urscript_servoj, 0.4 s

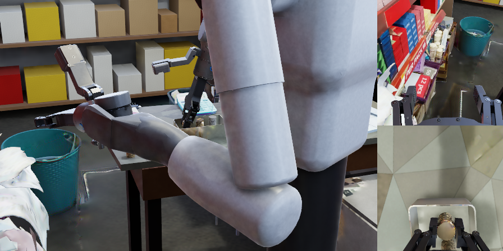R joints 67 43 -90 -76 48 47 28, 489 -202 40, 18 25 -95, 81 -59 0, 21. L joints 22 8 -3 -120 -8 24 -7, 464 215 178, 94 -16 -29, -16 -99 2, 72. Camera -447 791 569, 63 -68 -37, -73 -68 0
servoj([1.1656, 0.7469, -1.5764, -1.3251, 0.8312, 0.8273, 0.4854]) # right
rq_move(180) # right
servoj([0.3833, 0.1342, -0.0440, -2.0913, -0.1351, 0.4215, -0.1289]) # left
rq_move(0) # left

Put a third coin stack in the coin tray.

servoj([1.1643, 0.7458, -1.5764, -1.3243, 0.8305, 0.8268, 0.4845]) # right
rq_move(116) # right
